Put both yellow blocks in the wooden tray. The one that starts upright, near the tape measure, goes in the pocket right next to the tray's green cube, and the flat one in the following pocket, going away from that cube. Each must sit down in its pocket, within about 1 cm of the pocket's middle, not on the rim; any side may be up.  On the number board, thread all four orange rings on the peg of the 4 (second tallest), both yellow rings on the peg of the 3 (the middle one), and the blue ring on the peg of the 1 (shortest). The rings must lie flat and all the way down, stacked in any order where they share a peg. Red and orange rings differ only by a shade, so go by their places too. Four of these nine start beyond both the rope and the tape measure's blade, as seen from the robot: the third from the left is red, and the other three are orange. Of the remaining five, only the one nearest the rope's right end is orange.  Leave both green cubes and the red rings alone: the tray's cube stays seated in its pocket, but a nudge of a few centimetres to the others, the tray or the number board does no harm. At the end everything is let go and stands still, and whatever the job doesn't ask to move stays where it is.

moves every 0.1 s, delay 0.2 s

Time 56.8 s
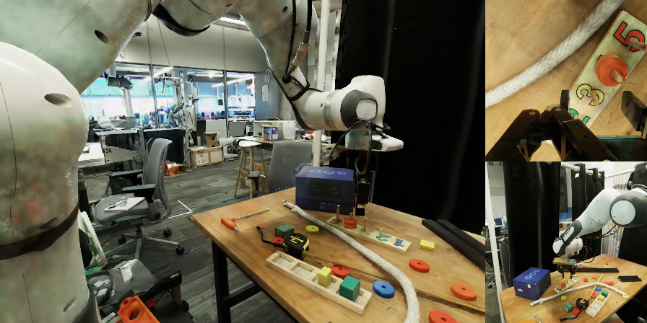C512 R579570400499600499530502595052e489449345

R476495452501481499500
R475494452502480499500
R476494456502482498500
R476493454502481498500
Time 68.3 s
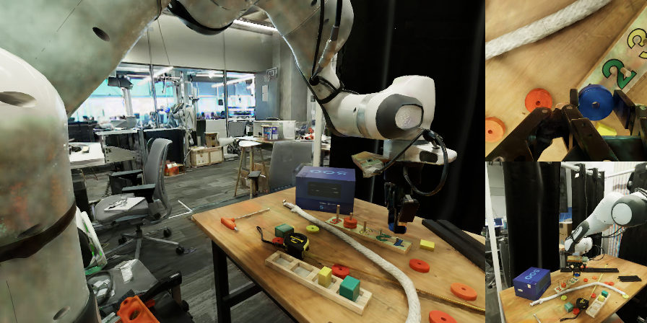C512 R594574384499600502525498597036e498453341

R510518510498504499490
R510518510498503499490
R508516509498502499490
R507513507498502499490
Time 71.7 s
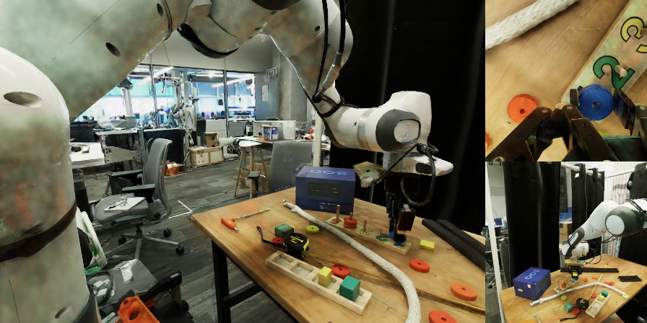C512 R596581387499600500530500595036e500460345

R501501501
R501501500
R501502500
R501502500
R501502500
R501502500
R502502501
R502503501
R501504501
R501504500
R501503500
R501503500
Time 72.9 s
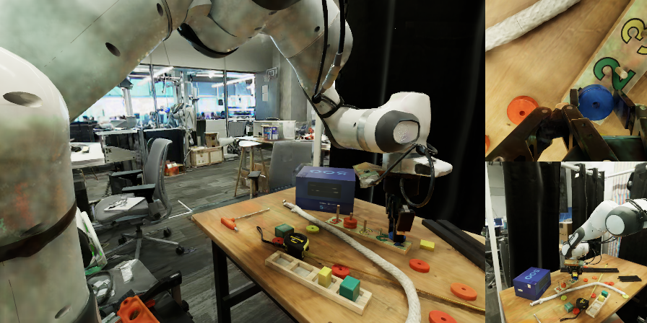C512 R596582388500600500530500595036e500460345

R501503500
R501503500
R501503500
R501503500
R501502500
R502501501
R502501501
R502500501
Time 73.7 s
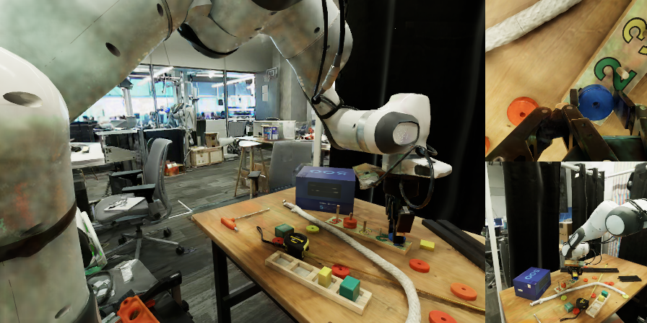C512 R596582387500600500530500595036e500460345

R502500501
R502500501
R502500501
R502500501
R502500501
R502502501
R501505500
R500505500
R500505499
R500503500500500500517
R500501500500500500517
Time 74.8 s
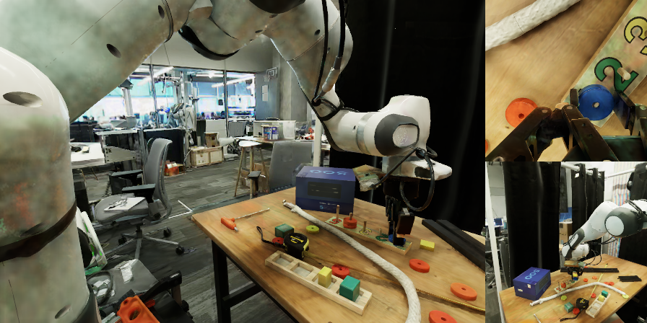C512 R596584387500600500530500596036e500460345

R500500500500500500517
R500500501500500500510
hold
hold
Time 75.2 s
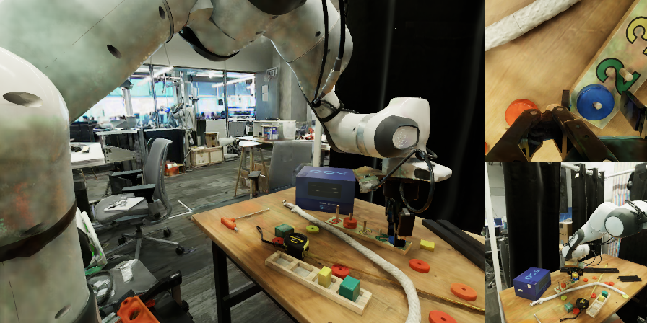C512 R596584387500600500530500596053e501461345

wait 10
R501488499500501500500
R502477499500503500500
R513471497500509501500
R522466495499516501500
R530474493499520502495
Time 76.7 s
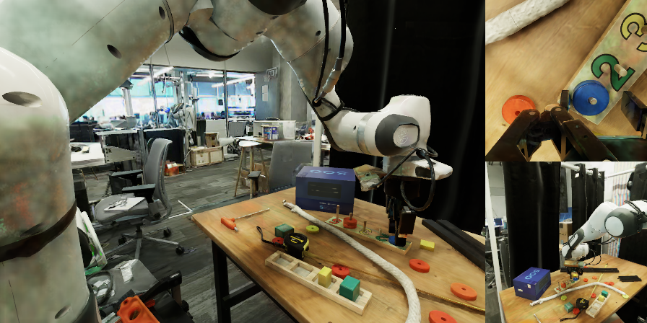C512 R598582388501600501531499595052e501461345

R532484493499520502495
R531496495499517501500
R527504497498515501500
R519506499498511501500
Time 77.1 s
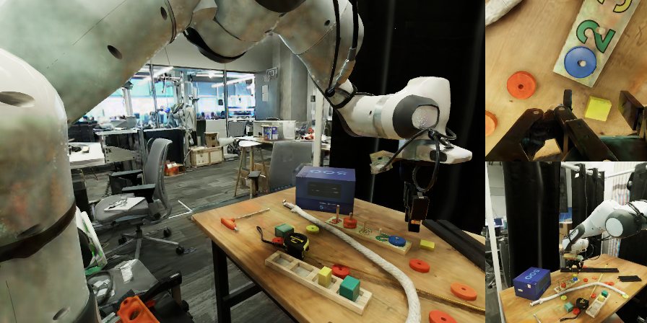C512 R607574386500600502547498588047e503463343

R514508501498509501500
R511507501498509501500
R509506500498508501500
R508506500498508501500
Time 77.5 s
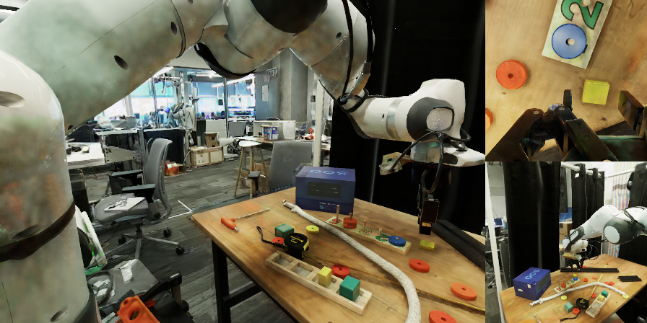C512 R613576386500600501555499584047e507469343

R508505499498507501500
R507505499498507501500
R507505499499507501500
R505503499499506501500
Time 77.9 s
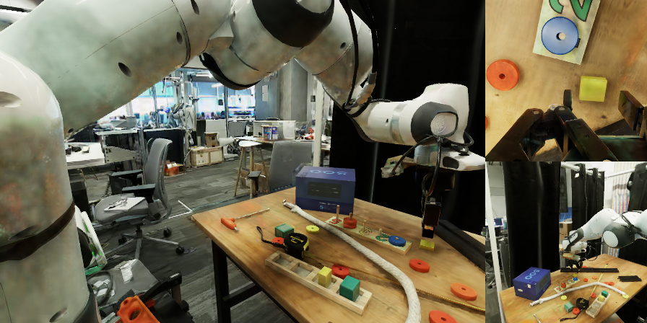C512 R615578386500600501559499581047e509473343

R503501499498505501500
R500499499498503501500
R499498500498503501500
R498497500498503501500
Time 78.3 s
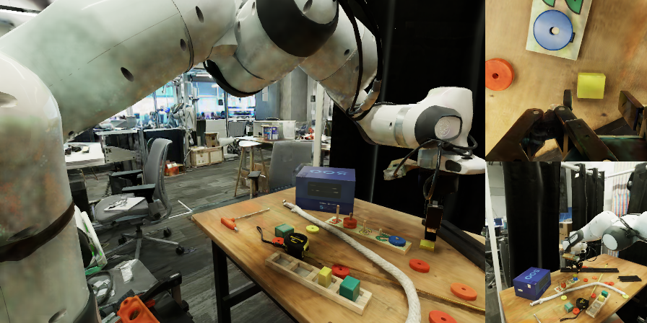C512 R617580385500600501561499579047e510475343

R498497499498502501500
R499498499
hold
hold
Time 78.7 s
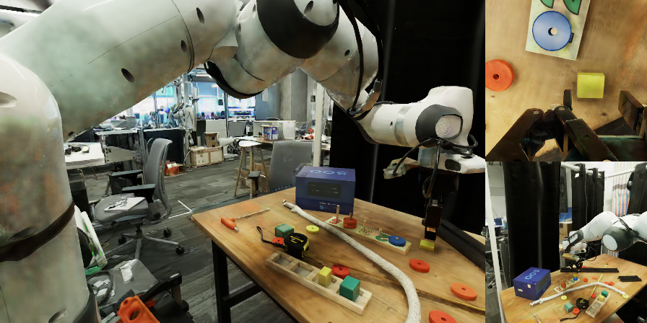C512 R617579385499600501562500578047e510476343

hold
hold
hold
hold
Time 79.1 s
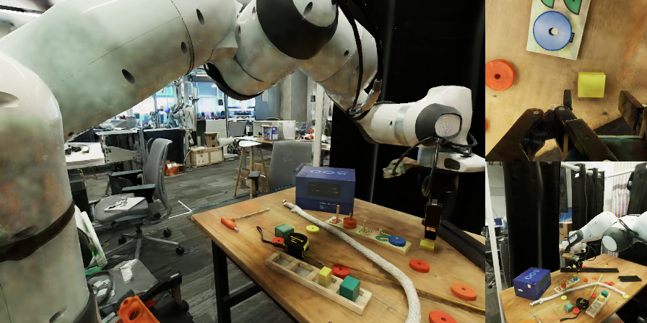C512 R616579385499600500563501578047e510476343

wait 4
R499502502
R499504503
R499507503
R500509503
R500510503
R501510503
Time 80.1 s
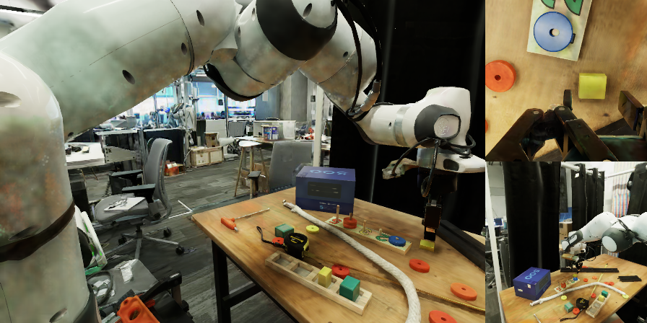C512 R616580385499600499563501578047e510477344

R502510503
R502509504
R503509504
R503509503
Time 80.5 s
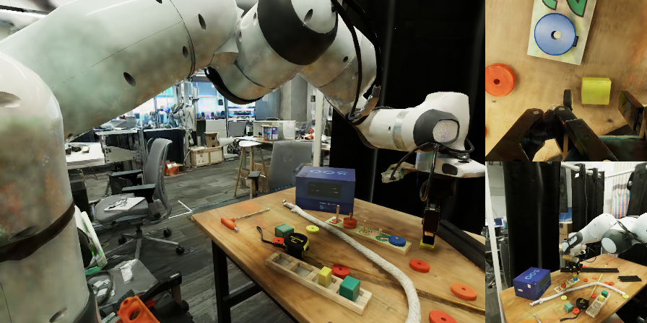C512 R615583385498600498563502578047e510478344

R502510503
R502510503
R502508503
R502505504
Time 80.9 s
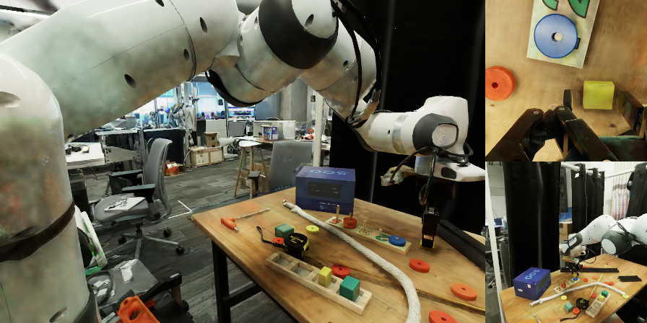C512 R615585385498600498563503578047e510479344

R502503504
R502502504
R502502504
R502502504
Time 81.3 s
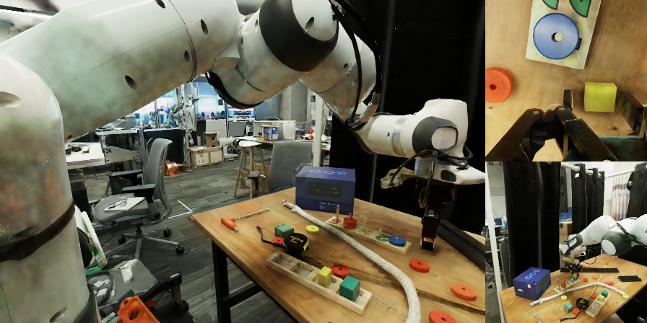C512 R615586385498600498563503578047e511480344

R501502503
R500502501
hold
hold
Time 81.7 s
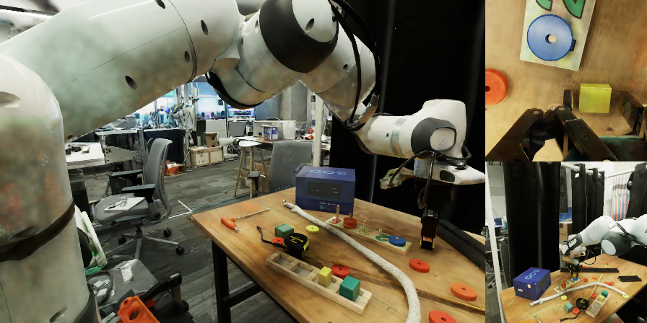C512 R616586386500600499562501578047e511480344

R499500498
R499499498
hold
hold
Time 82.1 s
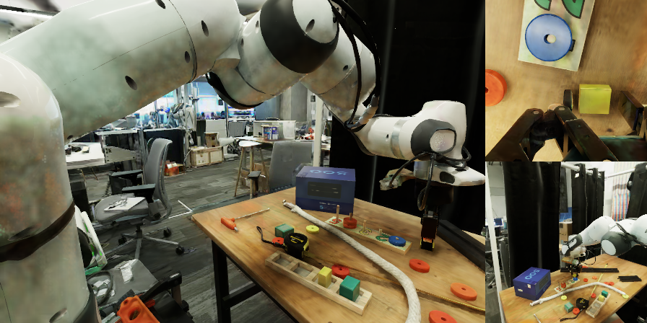C512 R616587386500600499563501578047e511480344

R499498500
R499498500
R499498500
R499498500500500500460
R499498500500500500460
R499498500500500500460
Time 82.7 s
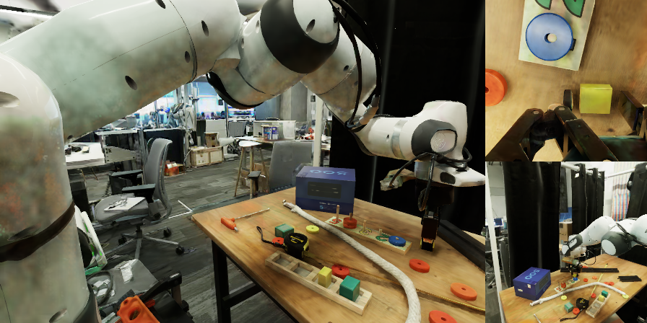C512 R616587386500600500563501578044e511480344

R499498500500500500465
R499499500500500500472
R499500499500500500472
R499500499500500500472
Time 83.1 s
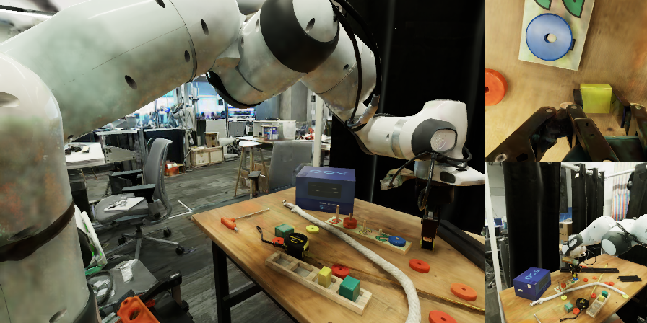C512 R616586386500600500563500578029e511480344

hold
hold
hold
hold
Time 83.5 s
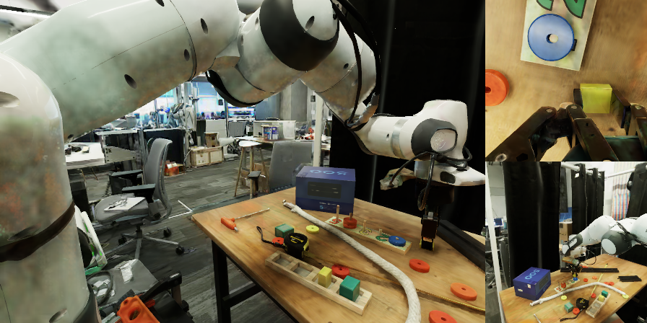C512 R616586386500600500563500578029e511479344

R500488501
R500476500
R490467498
R479462494
R464469488498500501490
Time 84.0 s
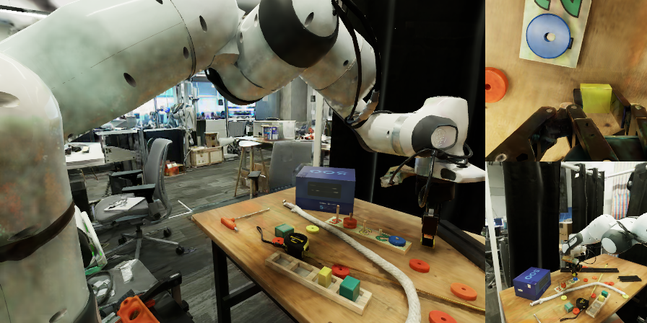C512 R616582386501600501563499577029e509476344

R453478484498500501490
R447486481
R458492482
R458495480497500500490
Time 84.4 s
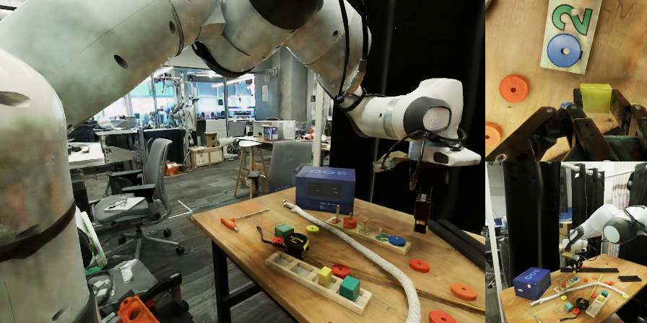C512 R607574386500600502564498577029e504464344

R458496479
R455496477497501499490
R465495481
R464494481
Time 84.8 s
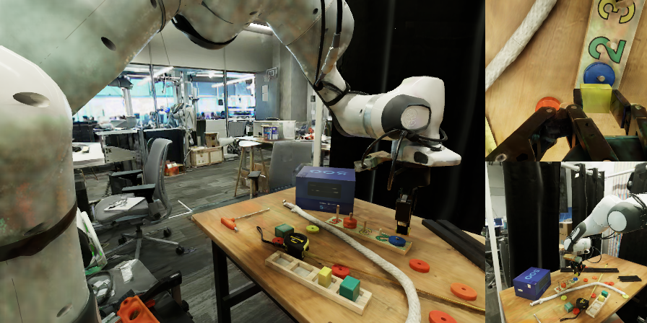C512 R594575382499600502565500576029e496454343

R463493481
R459494480498502498490
R469493483498502498490
R467492484498502498490
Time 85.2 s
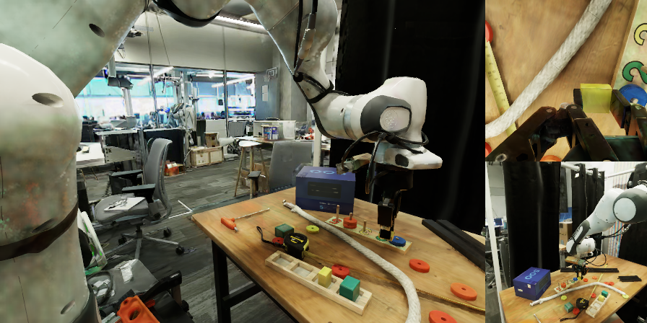C512 R582575379498600501565500576029e490446341

R466492483498502498490
R462493482498502498490
R472493485
R471492485
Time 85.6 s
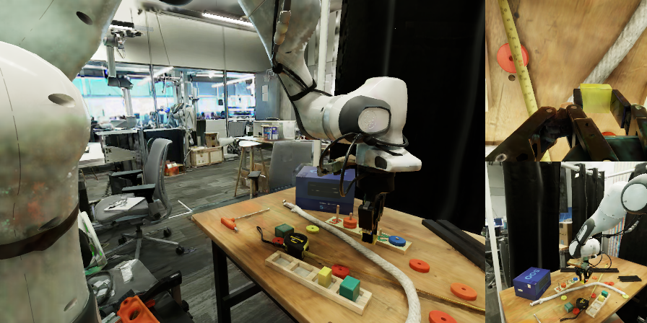C512 R570575375498600501566501575029e484439338

R469491484499502498490
R465492483499502498490
R474492486499502498490
R473491487499502498490
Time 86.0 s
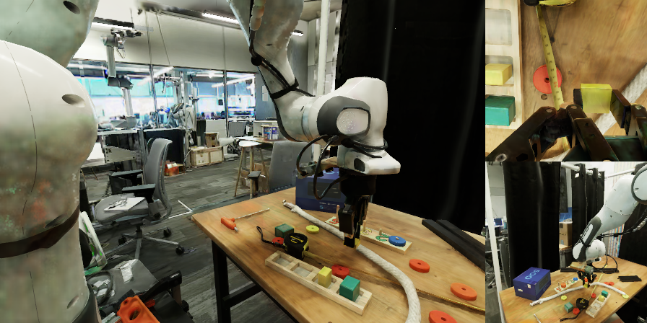C512 R558575372498600501566501575029e478434335

R471491486499502497490
R467492485499503497490
R476492488499502498490
R475494489500502498490
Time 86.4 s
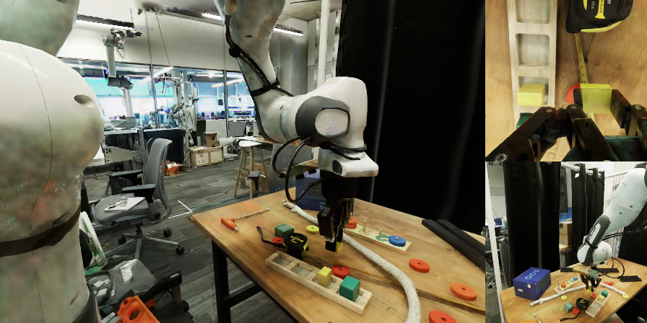C512 R547575368498600500567501574029e473430330

R479495489500502498490
R480497489500503497490
R483497491500503497490
R491496494500502498490
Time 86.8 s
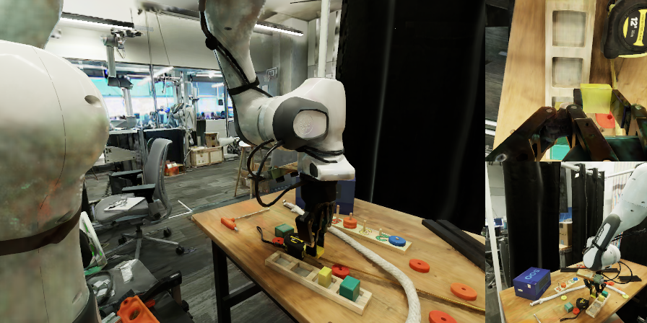C512 R536576365498600500567502574029e469426326

R498499496
R505502498500502498490
R509505499500502497490
R510506501500502497490
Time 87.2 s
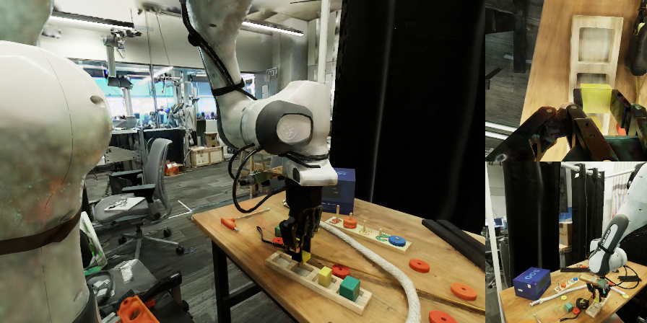C512 R530577363498600500568502574029e467425323

R510507502500502498490
R510508503500502498490
R511509503
R513509503
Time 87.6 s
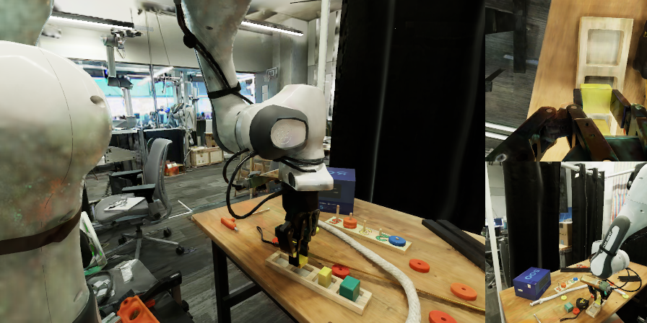C512 R528579362498600500568501573029e467425324

R515507503
R516505503
R517503502
R517502502
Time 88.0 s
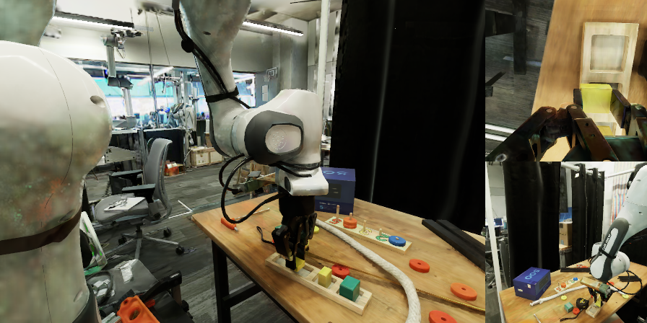C512 R527581362499600500569501573029e467425325

R517502503
R517502503
R516501502
R514501502
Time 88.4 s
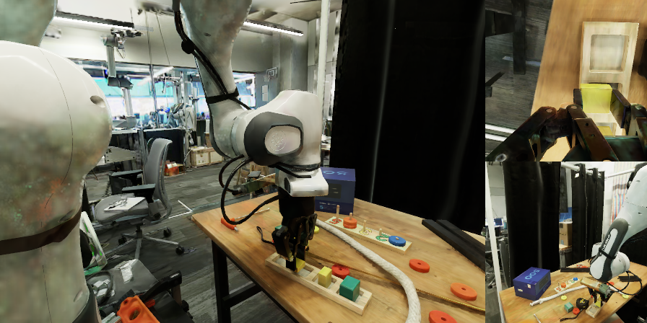C512 R528581362499600501569500572029e467426326

R510501501
R505501500
hold
hold
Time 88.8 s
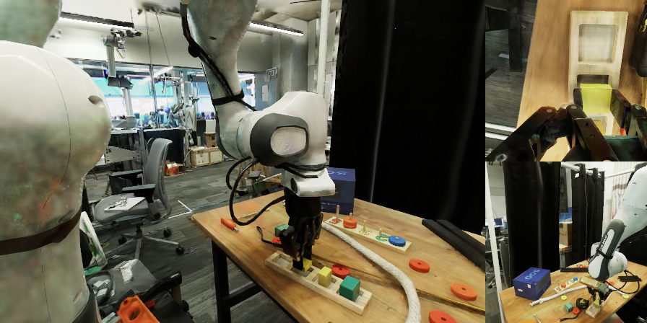C512 R532581363501600500569499572029e468427327

R498498500
R498498500
R498498500
R498498500
R498498500
R498498500
R498498500
R498498500
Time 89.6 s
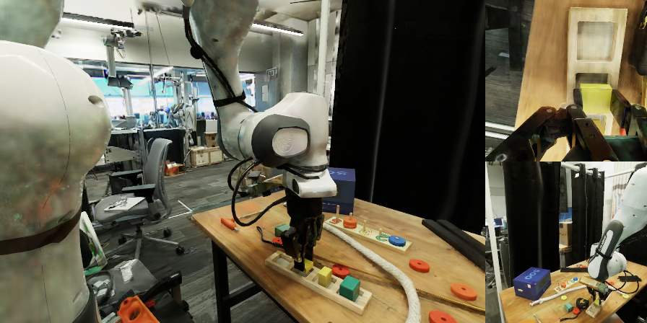C512 R532582363500600500569500572029e469427328

R499498501
R500499501
R501500502
R501502501
R500503501
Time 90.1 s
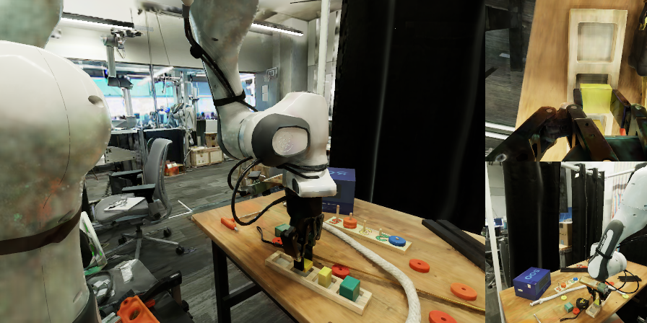C512 R532581363500600500569500572029e469427328

R500503501
R500504501
R500505501
R500505501
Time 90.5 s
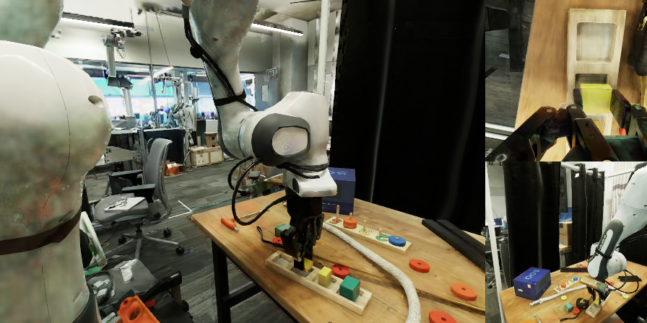C512 R532581363500600500569500572029e469427328

R500506501
R500506501
R500507500
R501508500
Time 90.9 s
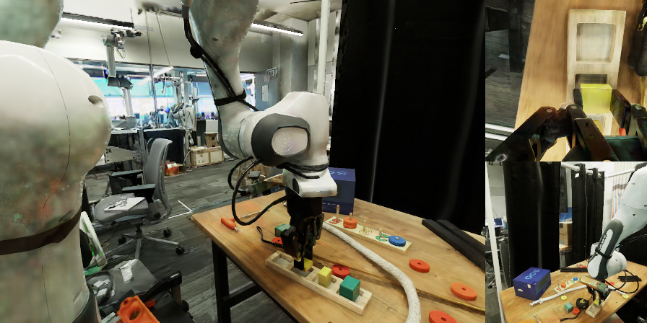C512 R532581363500600501569500572029e469427328

R501508500
R501509499
R501508499499500500514
R501508499499500500514
